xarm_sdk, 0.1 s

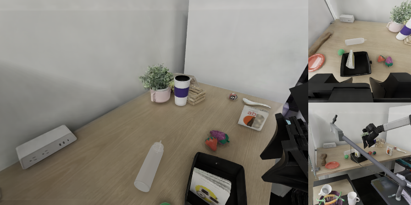R 418 222 157, 74 11 -66, 16 -99 1, 56. Camera 491 513 450, 55 -64 -53, -77 -63 -4
arm.set_servo_cartesian([417.9, 221.7, 157.1, 178.9, -48.9, 9.9])
arm.set_gripper_position(638)

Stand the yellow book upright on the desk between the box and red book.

arm.set_servo_cartesian([420.2, 271.8, 166.3, 179.3, -50.3, 7.2])
arm.set_gripper_position(643)
